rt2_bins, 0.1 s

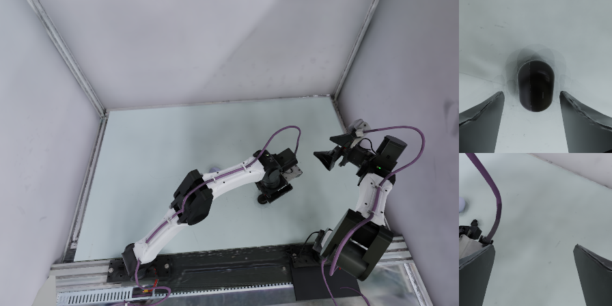R 301 -342 234, 78 62 -13, 62 -78 0, 85. L 233 -153 36, 12 -24 -96, -90 -43 -1, 60. Camera -186 2 956, 56 -3 -83, -7 -100 -2

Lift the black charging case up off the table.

0 128 128 128 128 128 128 0 128 128 128 127 128 128 80
